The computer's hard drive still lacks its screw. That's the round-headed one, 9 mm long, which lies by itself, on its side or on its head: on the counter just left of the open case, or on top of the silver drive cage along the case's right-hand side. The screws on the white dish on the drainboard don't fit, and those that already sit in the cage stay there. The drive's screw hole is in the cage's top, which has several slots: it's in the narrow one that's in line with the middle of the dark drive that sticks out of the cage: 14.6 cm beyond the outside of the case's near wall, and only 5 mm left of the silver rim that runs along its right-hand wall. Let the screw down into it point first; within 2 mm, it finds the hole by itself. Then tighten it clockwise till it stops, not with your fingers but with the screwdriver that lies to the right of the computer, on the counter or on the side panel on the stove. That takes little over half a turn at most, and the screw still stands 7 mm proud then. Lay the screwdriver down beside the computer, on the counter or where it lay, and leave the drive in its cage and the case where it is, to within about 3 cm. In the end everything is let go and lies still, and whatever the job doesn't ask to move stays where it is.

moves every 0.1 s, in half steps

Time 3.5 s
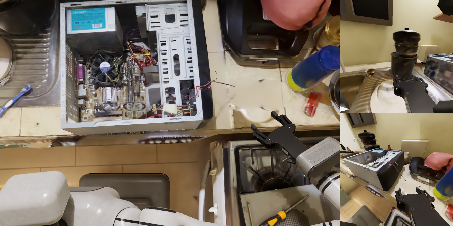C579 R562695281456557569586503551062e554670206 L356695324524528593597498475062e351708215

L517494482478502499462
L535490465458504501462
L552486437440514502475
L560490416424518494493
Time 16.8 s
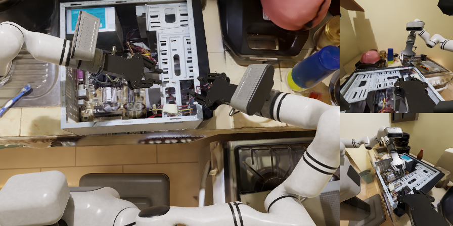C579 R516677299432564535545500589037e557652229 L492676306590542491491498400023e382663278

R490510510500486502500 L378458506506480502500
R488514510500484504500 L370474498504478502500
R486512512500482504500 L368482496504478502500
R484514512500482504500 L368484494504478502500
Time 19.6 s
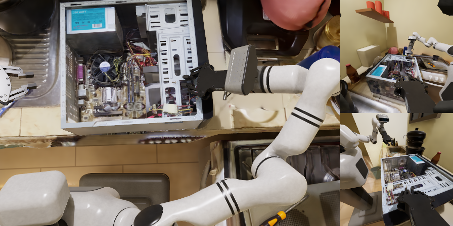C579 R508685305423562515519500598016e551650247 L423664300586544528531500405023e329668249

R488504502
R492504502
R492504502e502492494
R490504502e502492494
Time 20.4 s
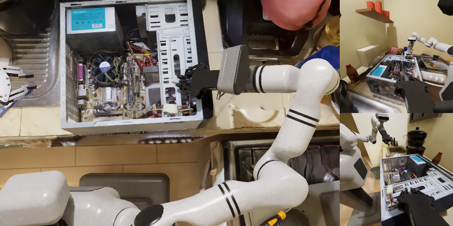C579 R505686305423562515519500598016e552651245 L423664300586544528531500405023e329668249

R488504502
R492504502
R492504502
R488504502
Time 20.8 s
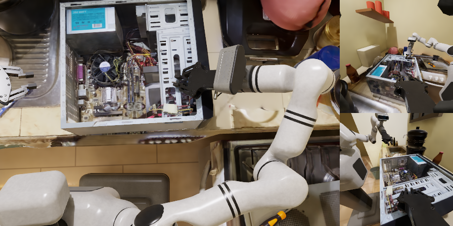C579 R503687305423562515519500598016e552651245 L423664300586544528531500405023e329668249

R488504502
R492502502
R496502500
R496504500
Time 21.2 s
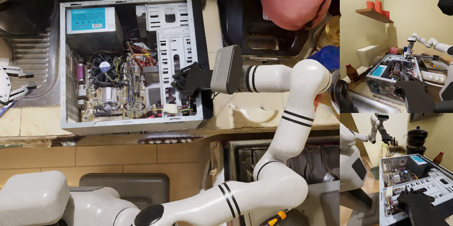C579 R502687306423562515519500598016e552652245 L423664300586544528531500405023e329668249

R496504500
R498504500
hold
R498504500
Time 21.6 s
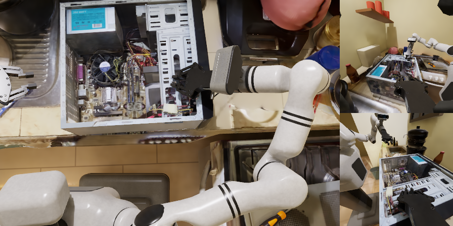C579 R502688306423562515519500598016e553652244 L423664300586544528531500405023e329668249

R498504500
R498504500
R500506500
R500508500
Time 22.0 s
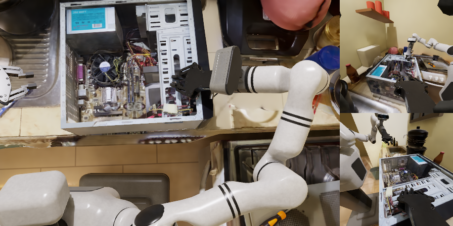C579 R502688306423561516519499598016e553653244 L423664300586544528531500405023e329668249

R500500500
hold
hold
hold
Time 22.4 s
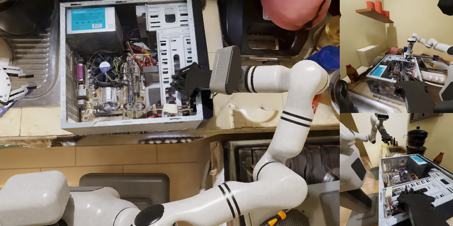C579 R502688306423561516519499598016e553653244 L423664300586544528531500405023e329668249

R500500500500500500484
R500500500500500500484
R500500500500500500493
R500500500500500500495
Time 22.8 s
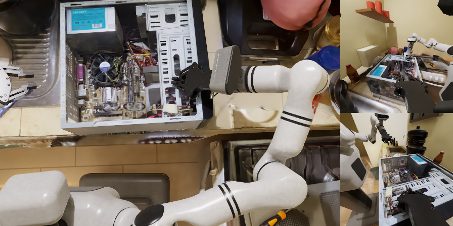C579 R502688306423562515519500598005e552652245 L423664300586544528531500405023e329668249

R500500500500500500495
R500500500500500500495
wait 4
R500474500502496488495
R502446500503490478495
R508448510507480456495
R515470518508476440495
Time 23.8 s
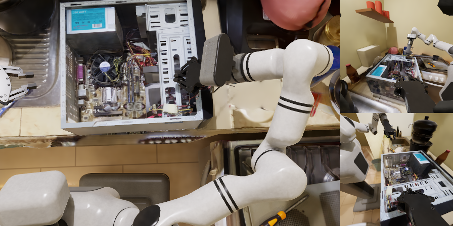C579 R504682306438578510510496599005e547641251 L423664300586544528531500405023e329668249

R513474522510474434495
R513476522510474434495
R513482522510472434495
R511490522510470434495
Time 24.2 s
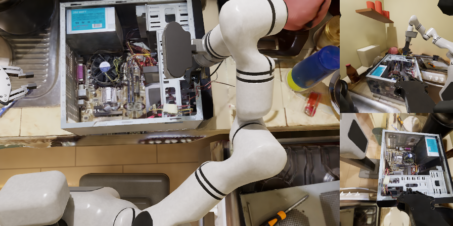C579 R509680310480598507489491599005e534628262 L423664300586544528531500405023e329668249

R511502524508470434495
R513510524506472434495
R509512520506476444495e451478519
R506512516505478456495e462480511
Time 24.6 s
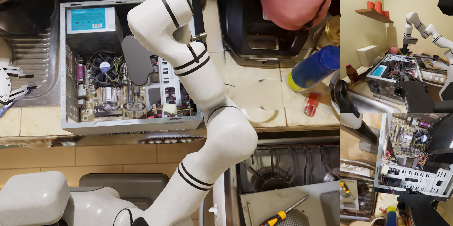C579 R513682314522597511469497595005e523624268 L423664300586544528531500405023e329668249

R500514512505484470495
R498522508503490480495
R498518504500494490495
R498508502
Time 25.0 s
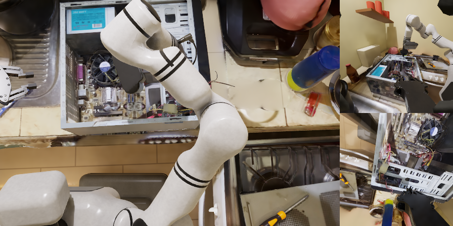C579 R513684316533593514463499593005e521623269 L423664300586544528531500405023e329668249

hold
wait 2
R498506500
R498510500
R498512500
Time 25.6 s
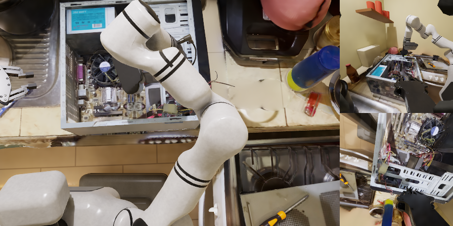C579 R513686316533593514463499593005e521624269 L423664300586544528531500405023e329668249

R498510500
R498510500e498488494
R498512500e498486492
R496506502
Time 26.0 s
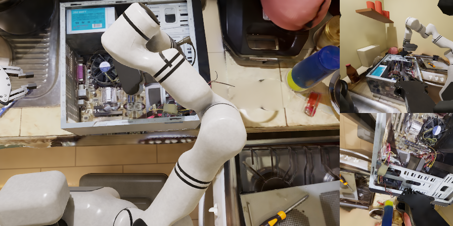C579 R512688316533593514463500593005e521623268 L423664300586544528531500405023e329668249

R498504502
R500504500
R500506500
R500506500
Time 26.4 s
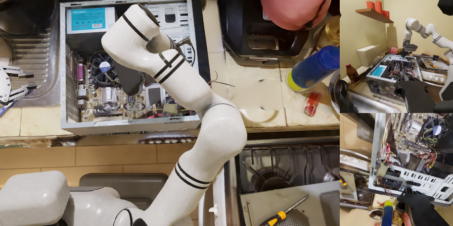C579 R512689316533593514463499593005e521623268 L423664300586544528531500405023e329668249

R500504500e496490496
R500504500e496488494
R500500500
hold
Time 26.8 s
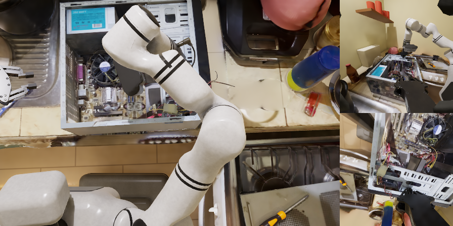C579 R512689316533593514463499593005e521622268 L423664300586544528531500405023e329668249

hold
hold
R500500500500516500495
R500500500500532500495
R498502500500536498495
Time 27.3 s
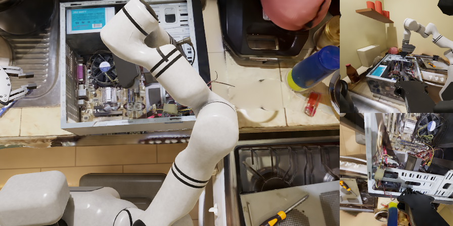C579 R512689316535593509477499597005e518622269 L423664300586544528531500405023e329668249

R498504502498538498495
R500506500498522500495
R500506498
R500506498
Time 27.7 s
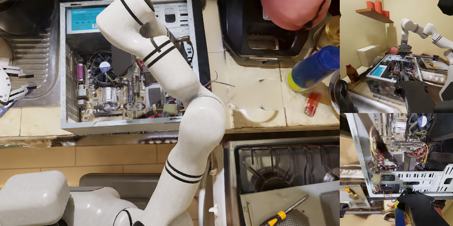C579 R512690316536593505490499599005e514623272 L423664300586544528531500405023e329668249

R500504498
R500502498
hold
R500502498
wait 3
R500500498498514500495
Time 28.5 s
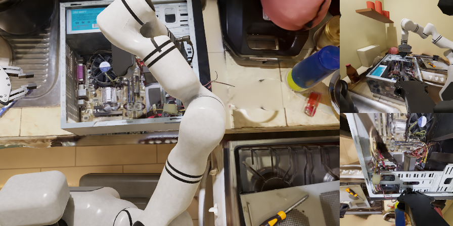C579 R512689316536593504492499600005e514623272 L423664300586544528531500405023e329668249

R500500498498528500495
R498502498500532498495
R498502498500532498495
R500502498498532500495
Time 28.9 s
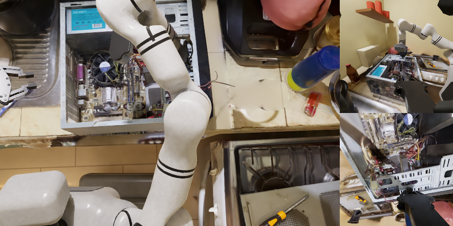C579 R512690316536593496515499599005e507624275 L423664300586544528531500405023e329668249

R498502498498534500495
R498504496498520498495
R498504496
R498502496
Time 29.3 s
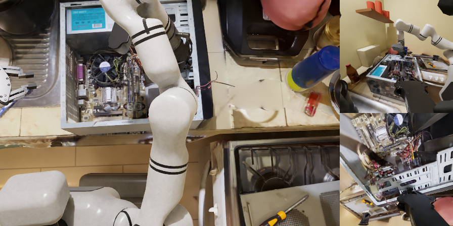C579 R513690316535593492526499596005e502626276 L423664300586544528531500405023e329668249

hold
hold
R498500498
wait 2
R498502498
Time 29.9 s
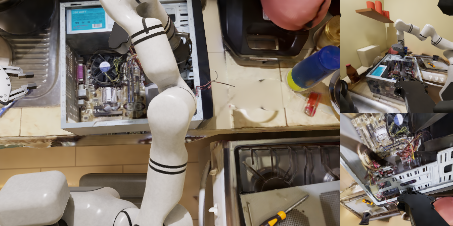C579 R513690316536593491526499596005e502626276 L423664300586544528531500405023e329668249

hold
hold
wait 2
R498502498500484502495
R498502498500468502495
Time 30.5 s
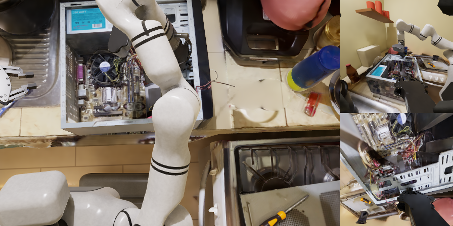C579 R512690316537593494519499598005e505625276 L423664300586544528531500405023e329668249

R496500498500462502495
R496500498500462502495
R496500498500462502495
R498500498500462502495
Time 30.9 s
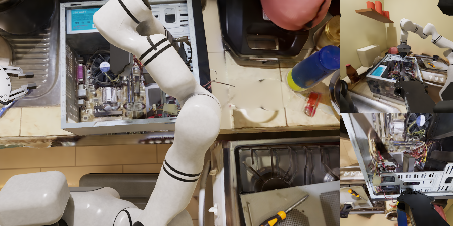C579 R512690316537593504491499600005e513623272 L423664300586544528531500405023e329668249

R496500498500462502495
R496500500500464502495e533480473
R498500500500464502495e531480473
R496500498500462502495
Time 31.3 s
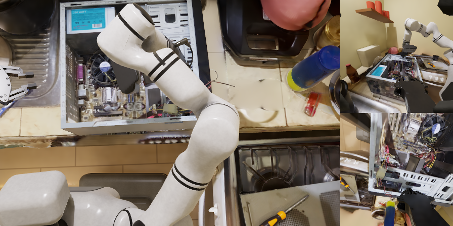C579 R512689315535593514464500593005e519620267 L423664300586544528531500405023e329668249

R496500500502478502495
R496500500502494502495
hold
hold
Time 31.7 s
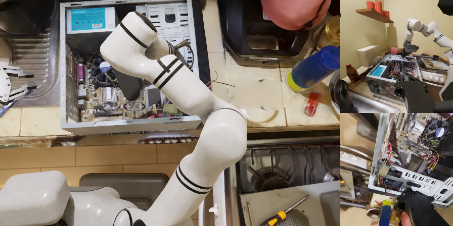C579 R512689315533593517458499591005e522619266 L423664300586544528531500405023e329668249

hold
hold
hold
R498502500
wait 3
R498498500498498502495
R498496500498494502495
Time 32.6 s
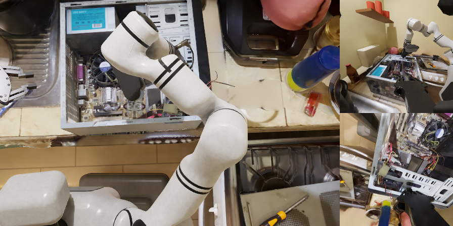C579 R511689315532593516457499590005e523619265 L423664300586544528531500405023e329668249

R498496500500470500495
R502496500502446500495
R506496500502432500495
R510496498502424500495
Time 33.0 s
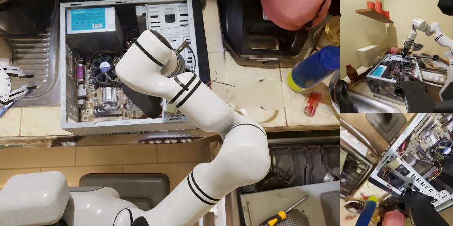C579 R510689315522593528422499563005e531618258 L423664300586544528531500405023e329668249

R510496500502424502495
R514496500504424502495
R514498500504430500495e548512441
R516498500502438500495e537516455
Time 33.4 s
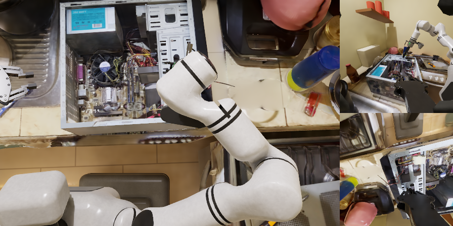C579 R510688315502593537400498509005e541619245 L423664300586544528531500405023e329668249

R518506499500454500495
R516504502500470502495
R512502502500482500495
R510502502500494498495
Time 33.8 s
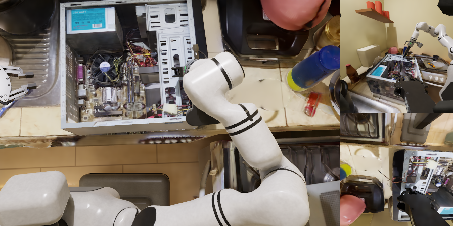C579 R511689314493593535401497487005e544621241 L423664300586544528531500405023e329668249

R506500502
R506498504
R506498504
R506498502
R506498502
R506498502
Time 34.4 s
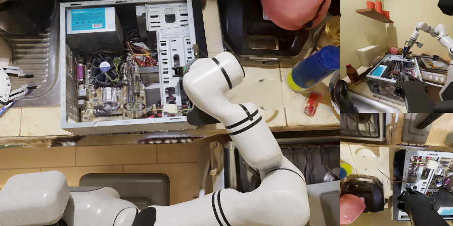C579 R511689315493593536401498487005e544621241 L423664300586544528531500405023e329668249

R504498502
hold
hold
hold
R502500500502516500495
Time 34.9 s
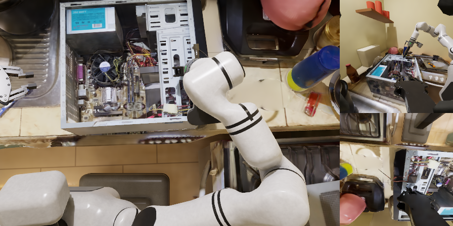C579 R512689315494593536401498490005e544621242 L423664300586544528531500405023e329668249

R502504500502530500495
R498504502500532500495
R496506502500532500495
R496506502500532500495
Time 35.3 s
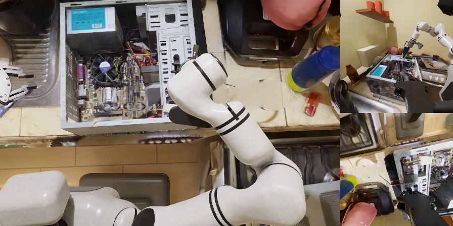C579 R512690315503593537401497516005e543620244 L423664300586544528531500405023e329668249

R496506502500532500495
R498504500498518498495
R498502500
hold
